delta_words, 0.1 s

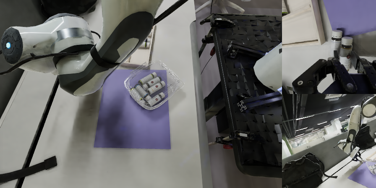R -188 532 383, 21 86 46, -33 50 -80, 32. Camera 566, 0 89 45, 100 0 0

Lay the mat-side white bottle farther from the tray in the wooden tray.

R left 5 down 13 away 2 tipnear 2 tipleft 1 close 1
